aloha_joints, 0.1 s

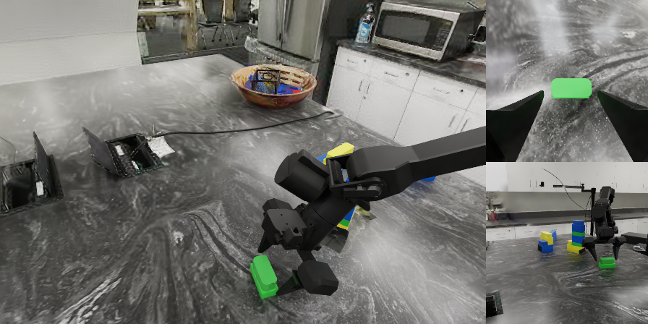R joints 24 134 106 -31 -14 -23, 501 271 36, 35 43 -83, 78 -63 1, 86. Camera 386 575 494, 43 -69 -58, -84 -55 4
[0.423, 2.334, 1.851, -0.545, -0.249, -0.401, 1.00]

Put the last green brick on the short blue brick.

[0.428, 2.352, 1.860, -0.534, -0.246, -0.399, 1.00]
